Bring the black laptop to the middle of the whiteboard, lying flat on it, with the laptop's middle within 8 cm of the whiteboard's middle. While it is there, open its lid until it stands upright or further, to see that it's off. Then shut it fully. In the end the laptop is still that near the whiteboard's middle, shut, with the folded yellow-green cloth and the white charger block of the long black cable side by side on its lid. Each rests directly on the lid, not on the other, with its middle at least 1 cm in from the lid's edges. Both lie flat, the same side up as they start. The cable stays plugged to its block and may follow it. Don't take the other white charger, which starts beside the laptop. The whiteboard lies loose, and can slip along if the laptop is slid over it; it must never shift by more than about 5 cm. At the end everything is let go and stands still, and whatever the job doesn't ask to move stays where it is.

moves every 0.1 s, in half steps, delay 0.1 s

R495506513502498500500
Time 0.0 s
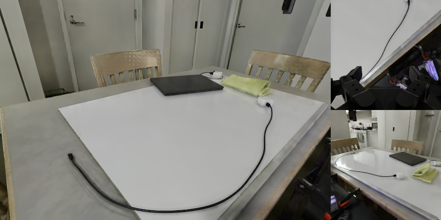C528 R573499356499600498600501497085

R488512527504496501500
R476526559509492502500
R467538579511488502500
R454552607515484503500
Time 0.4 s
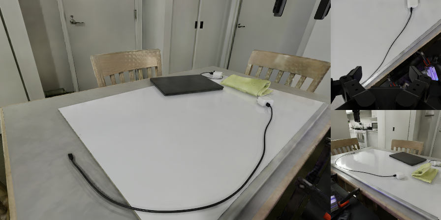C528 R571501364498600503600502500085

R449558620517482502500
R447562629519482504500
R447564629519480502500
R445562629519480502500
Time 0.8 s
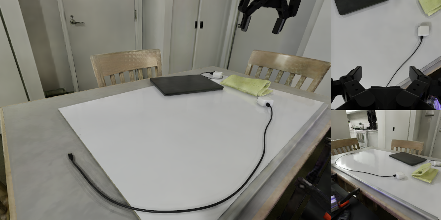C528 R561511386496599514599503511085

R445560629519480502500
R445560629519482504500
R445562629519482504500
R443562630519480504500
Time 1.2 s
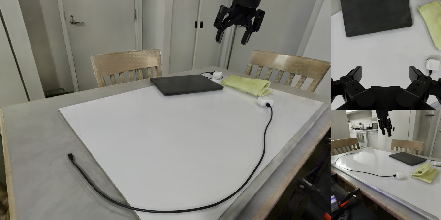C528 R551521410491596526597502524085

R445560627519480502500
R450554614517482502500
R456550598513486503500
R468536569509490502500
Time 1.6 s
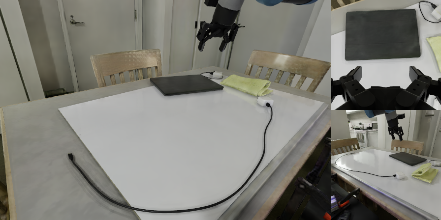C528 R542531433486592536594501535085

R478526548506492501500
R490514521
R495510507
R500504498
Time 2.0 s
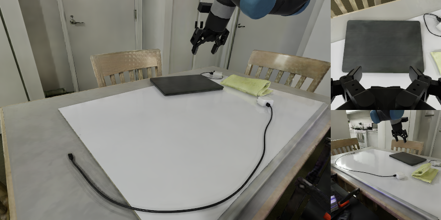C528 R538535442483590539592500539085

R500504498
R500504498
R500504498
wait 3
R496508511498500498500
R493514524496500499500
R483526553491500498500
R477532571489500496500
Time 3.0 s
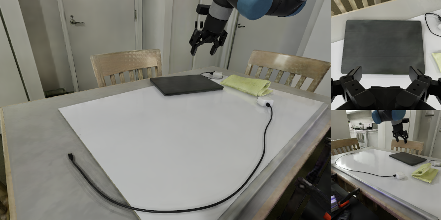C528 R537537444484591537592500539085

R470542597487502495500
R470546605486502493500
R468552614484502493500
R468552614484500493500
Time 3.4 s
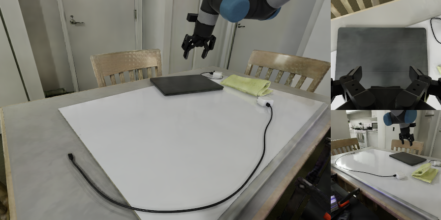C528 R532545461487595529592500539085

R468552614484500493500
R468552612484500493500
R472556603484502493500
R474560594484502493500
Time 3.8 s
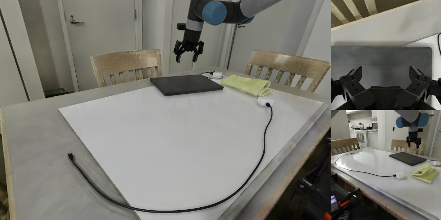C528 R525554481491598519592501539085

R481558572488502494500
R486554556493500495500
R491554541
R492558537
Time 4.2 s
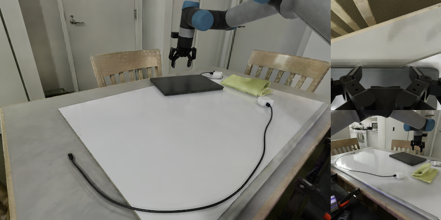C528 R521565494494599512592500538085

R493552524
R496542517
R500522508
R501508506
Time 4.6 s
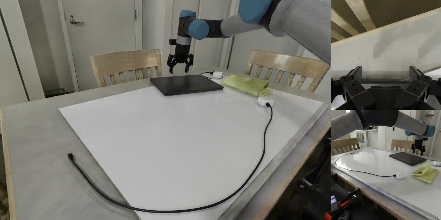C528 R520573498495599512592500539085

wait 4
R502502502
R502504502
R502506502
R502506502
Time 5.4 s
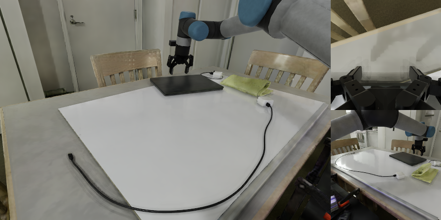C528 R520574498495599512592500539085

R502506502
R502506502
R502508502
R502508502502502500500
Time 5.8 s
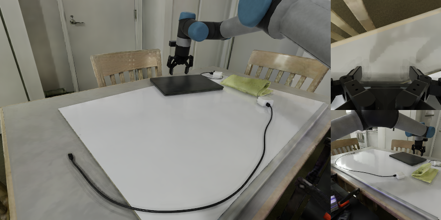C528 R520575499495599512592500539085

R502508502
R502506500
R500502500
R500504500
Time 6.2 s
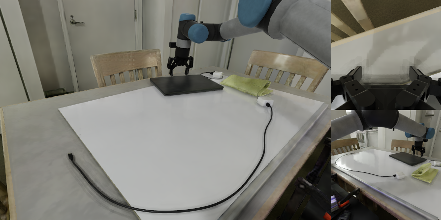C528 R520576499495599513593500538085

R500504502
R500504502
R498506500
R500504500
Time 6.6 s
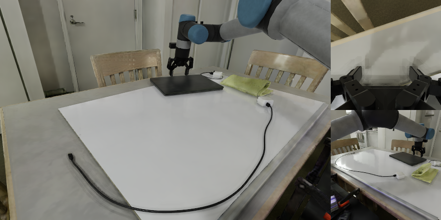C528 R520577499495599513593500538085

R500506500
R500506500
R500506502
R500506502
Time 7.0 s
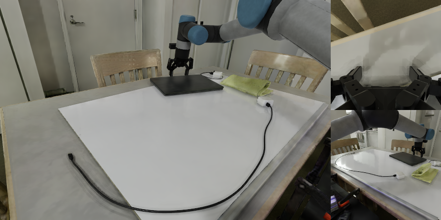C528 R520578499495599513593500538085

R500506500
R500504500
R500506500
R500504502
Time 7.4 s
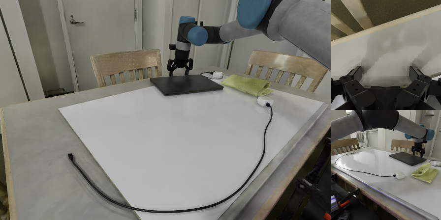C528 R520579499495599513593500538085

R500506500
R500506500
R500506500
R500500500
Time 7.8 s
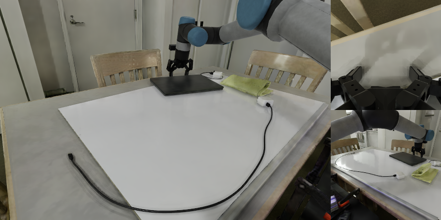C528 R520579499495599513593500538085

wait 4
R500486500
R500472498
R506474488
R512484479
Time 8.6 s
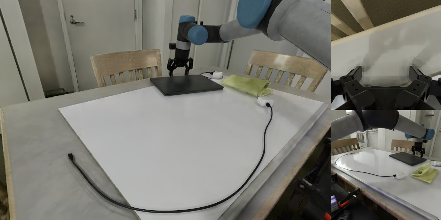C528 R520578498495599513593500538085

R510490471
R508488470500498502500
R503486469
R503488467498500500500
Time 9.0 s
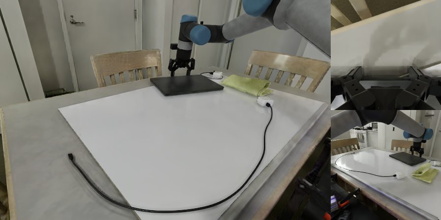C528 R522577493495599512592500538085

R501488477
R501490477
R500490473
R500492465
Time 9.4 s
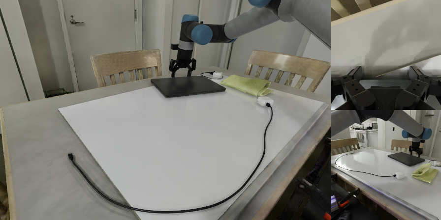C528 R523577489495599512593500538085

R500492471
R499494469498498498500
R499492469
R500494463
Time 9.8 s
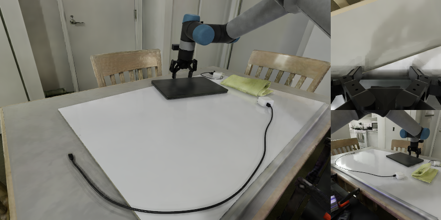C528 R523577484495599511593500538085

R499494469
R499494469498500498500
R501494467
R502494463
